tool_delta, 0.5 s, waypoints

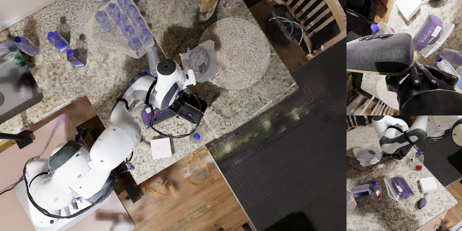R 33 1348 237, 17 98 -12, -83 21 52, 8. Camera 1570, 0 99 11, 100 0 0

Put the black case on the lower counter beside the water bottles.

R571695461501494480492
